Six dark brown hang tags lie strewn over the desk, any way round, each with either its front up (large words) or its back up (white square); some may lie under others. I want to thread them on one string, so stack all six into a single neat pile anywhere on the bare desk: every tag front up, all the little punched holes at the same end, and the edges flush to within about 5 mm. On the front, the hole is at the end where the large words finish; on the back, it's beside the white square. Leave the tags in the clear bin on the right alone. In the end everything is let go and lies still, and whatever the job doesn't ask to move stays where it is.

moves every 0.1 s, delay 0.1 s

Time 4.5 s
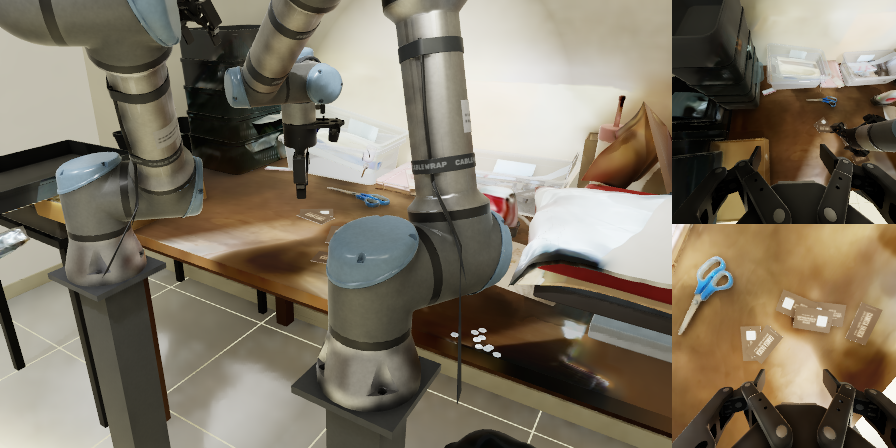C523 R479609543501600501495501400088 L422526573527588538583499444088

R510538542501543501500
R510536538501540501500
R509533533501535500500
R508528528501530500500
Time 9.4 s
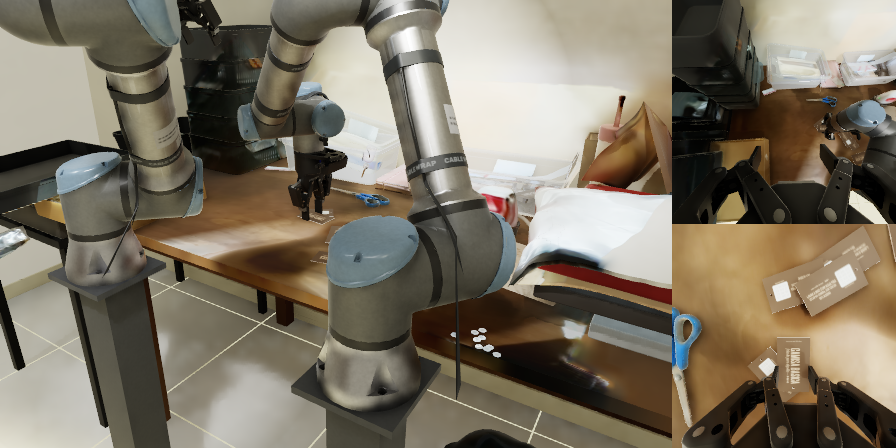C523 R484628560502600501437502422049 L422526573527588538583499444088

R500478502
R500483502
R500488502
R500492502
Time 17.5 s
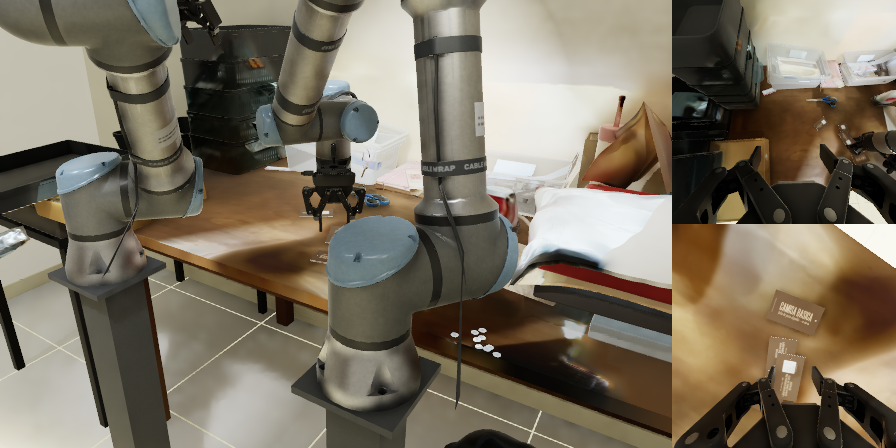C523 R499623526501600500400501502060 L422526573527588538583499444088

R508506522500511499500
R504504511499505500500
R502503505
R501502503
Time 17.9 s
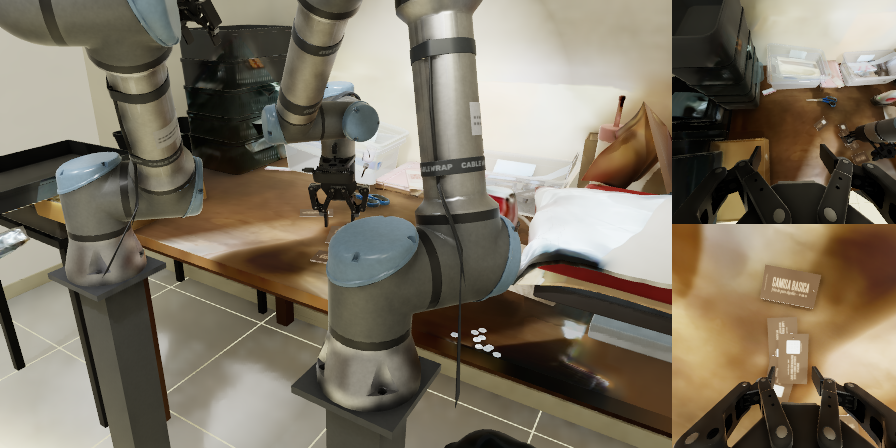C523 R501624534502600500401502515060 L422526573527588538583499444088

R500502501
hold
hold
hold
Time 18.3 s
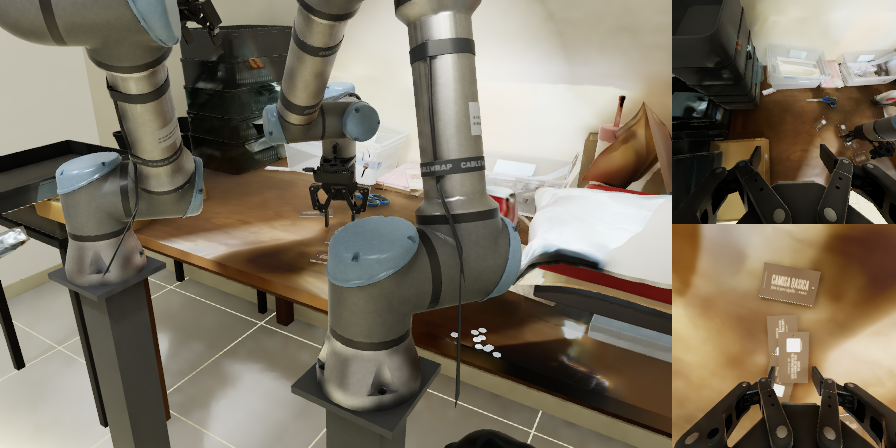C523 R501625534501600499401501516060 L422526573527588538583499444088

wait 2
R500500498
R499501497
R499501497
R499501497
hold
R500501499
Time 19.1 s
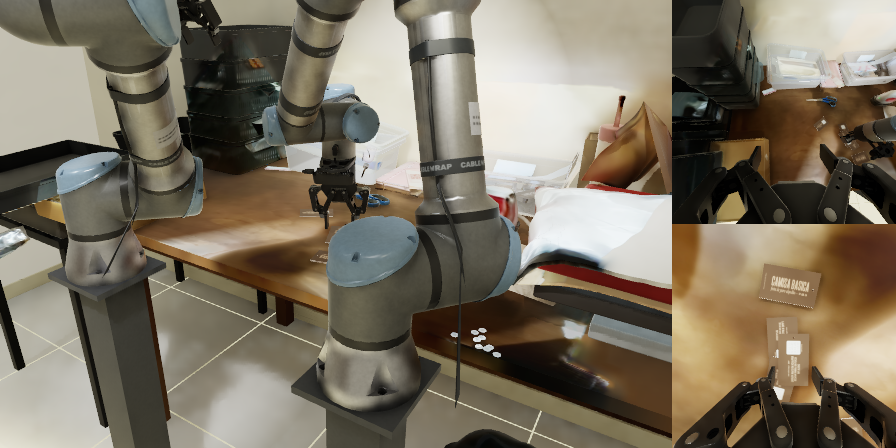C523 R501626533501600499401502516060 L422526573527588538583499444088

R500501500
R500502500
R500503500
R500503500
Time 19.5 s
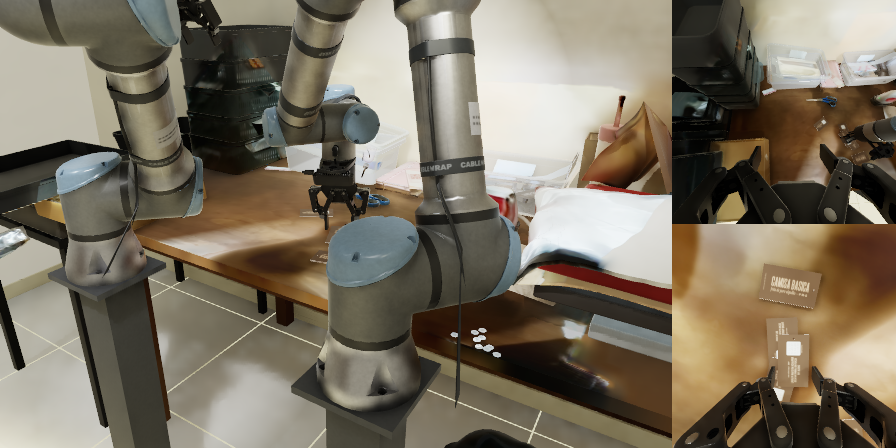C523 R501626533501600499401501516060 L422526573527588538583499444088

R500504500
R500505500
R500505500
R500504500
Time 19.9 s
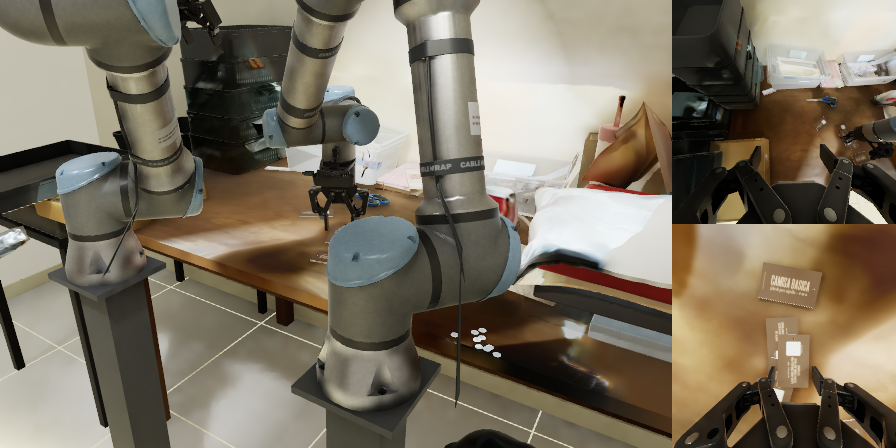C523 R501626533501600499401501516060 L422526573527588538583499444088

R500503500
R500502500
hold
hold
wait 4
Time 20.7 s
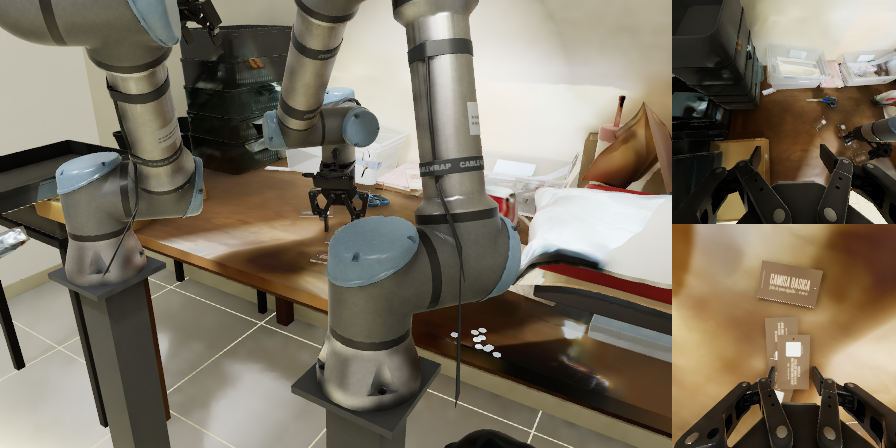C523 R501627533501600499401501516060 L422526573527588538583499444088

R500500500500500499481
R500500500500500499480
R500500500500500499480
hold
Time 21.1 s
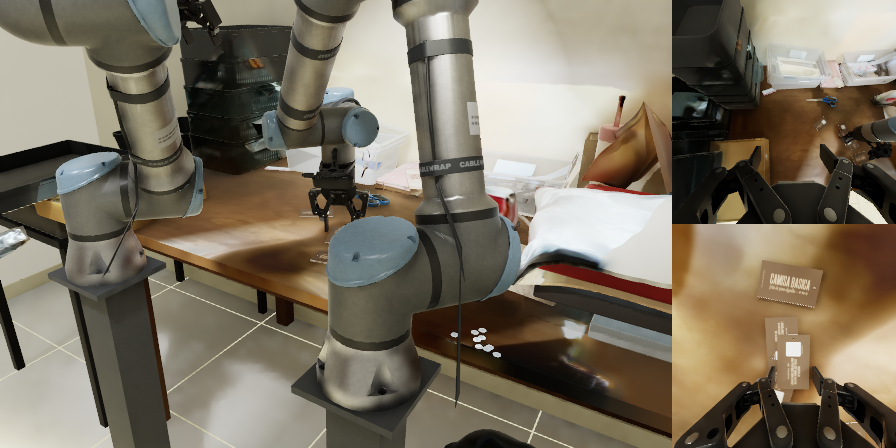C523 R501627533502600499401502516056 L422526573527588538583499444088

R500500500500500500488
R500500500500500500492
R500494500500500501492
R500488500501500501492
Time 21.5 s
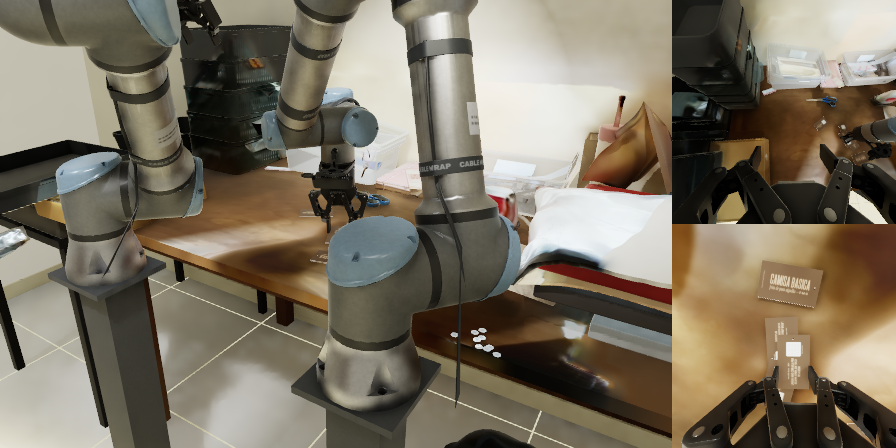C523 R501627533502600499401502516048 L422526573527588538583499444088

R500482500501500502490
R500476501
R500477502
R500482502501477502490
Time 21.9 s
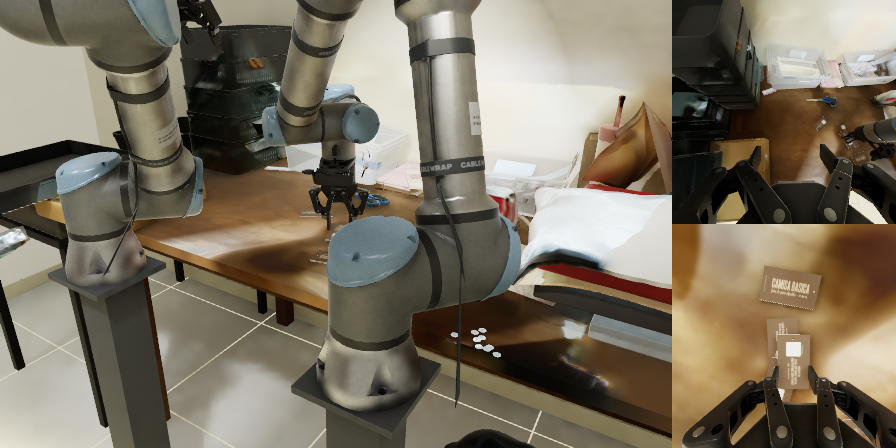C523 R501625533502600499401502516048 L422526573527588538583499444088

R500488502500453502490
R499492502500431501490
R499494502500417501490
R499495502501409501490
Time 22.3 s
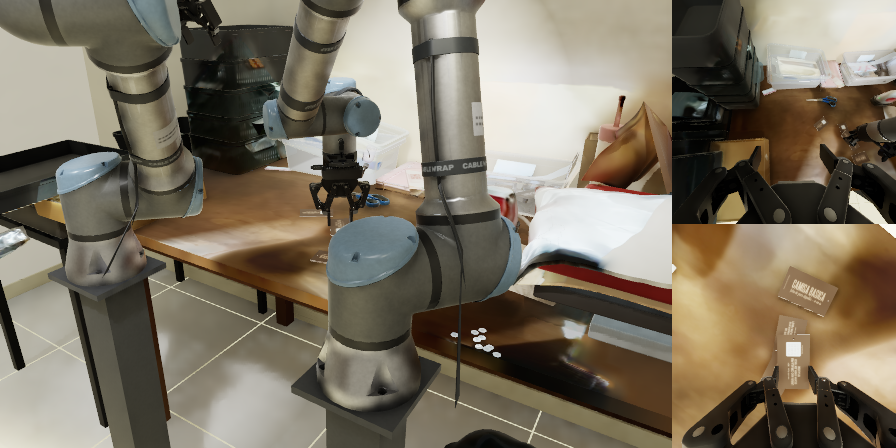C523 R501622533501600499401500484048 L422526573527588538583499444088

R499496502501406501490
R499496502501426501490
R499497502501446501490
R500497501501466501490
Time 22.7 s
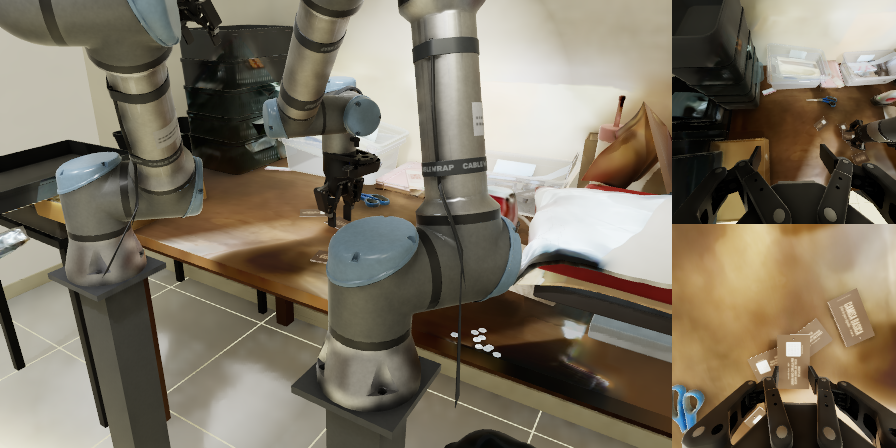C523 R501622533500600499433500425048 L422526573527588538583499444088

R500498501500482500490
R500498500500491500490
R500498500500496500490
R500498501
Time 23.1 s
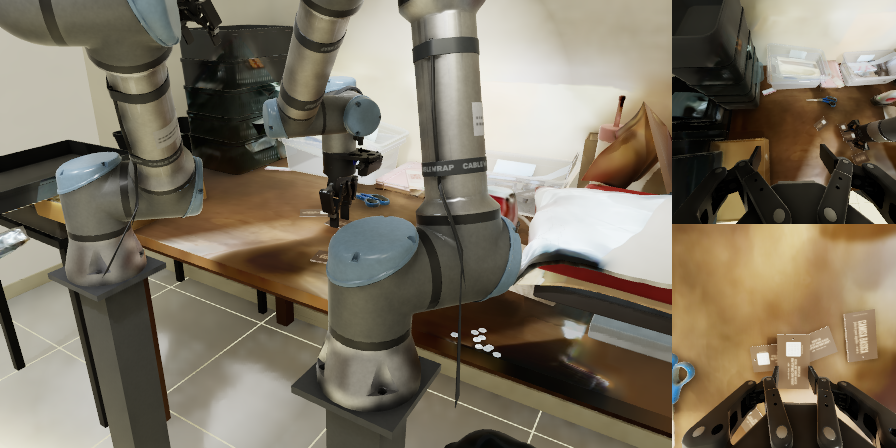C523 R501622533500600499451500413048 L422526573527588538583499444088

R500497501
R500497502
R500498501
hold
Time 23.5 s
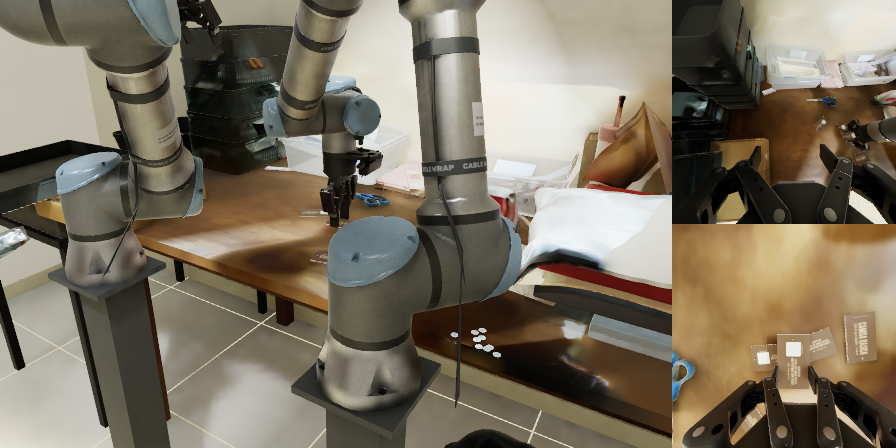C523 R501621533500600499453500412048 L422526573527588538583499444088

hold
hold
hold
R494500508500497500490
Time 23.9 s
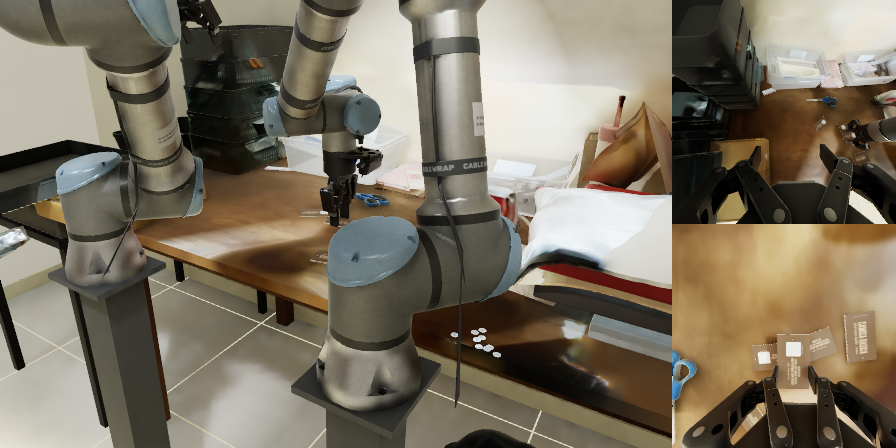C523 R501621533500600500452500412048 L422526573527588538583499444088

R480499529500488500490
R461499556500477500490
R441502580500465500490
R427505594500458500490
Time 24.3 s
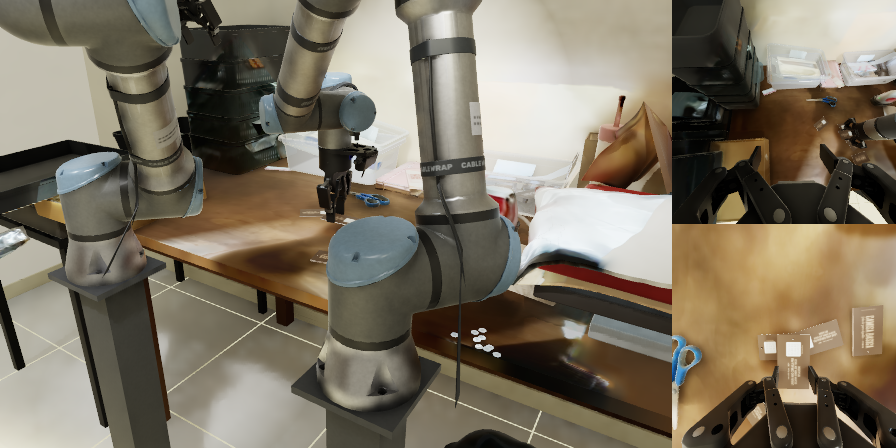C523 R497620540500600500460500408048 L422526573527588538583499444088

R424507592499457500490
R435509575499463500490
R454508550499474500490
R472507529499484500490
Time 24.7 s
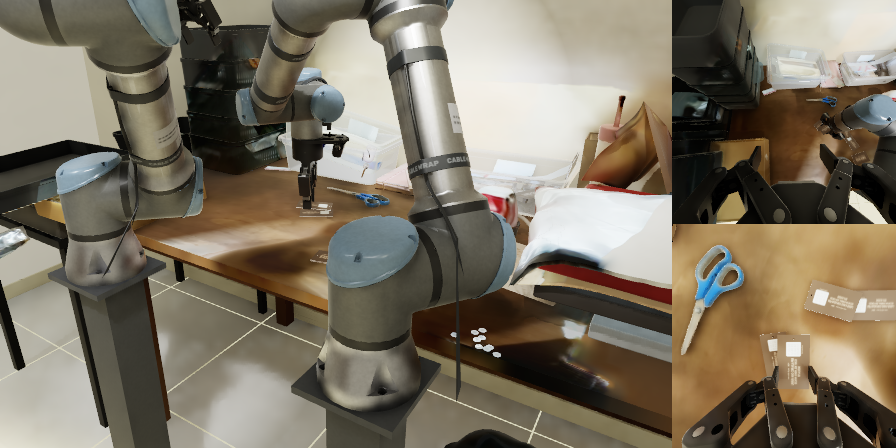C523 R480620561500600500492500400048 L422526573527588538583499444088

R485506514499492500490
R492505506499496500490
R496504502
R498504500
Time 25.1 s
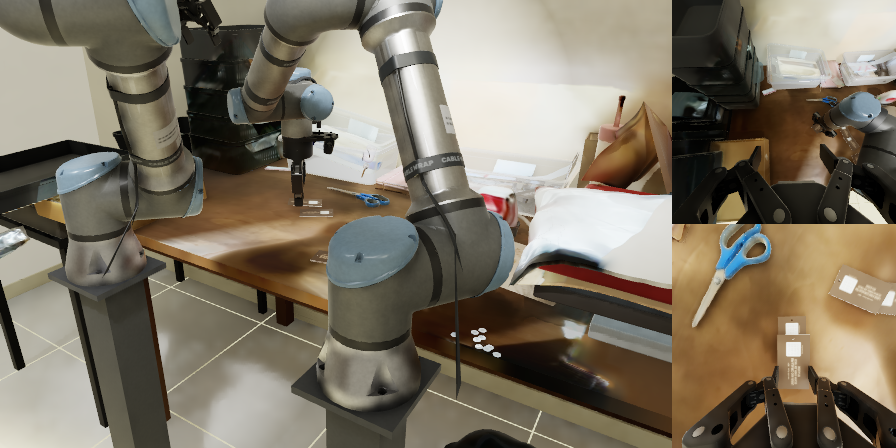C523 R475621566500600500502500400048 L422526573527588538583499444088

R499503500
R499503499
hold
hold
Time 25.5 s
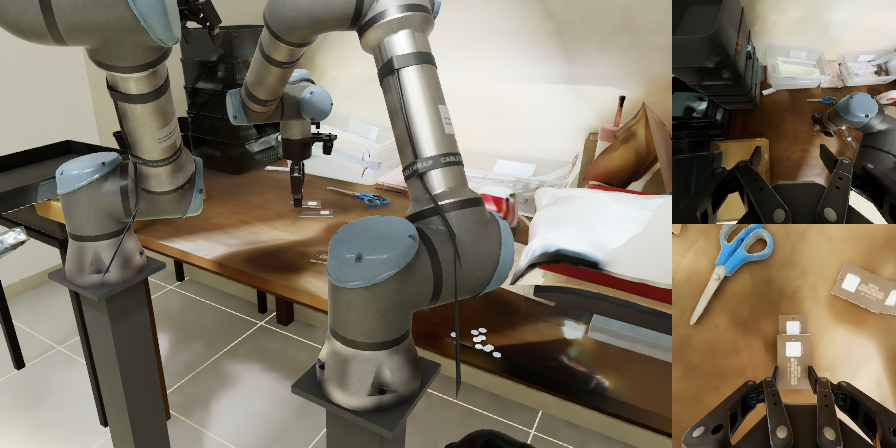C523 R474622566500600499503499400048 L422526573527588538583499444088

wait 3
R506502500
R512504500
R517506500
R520507500
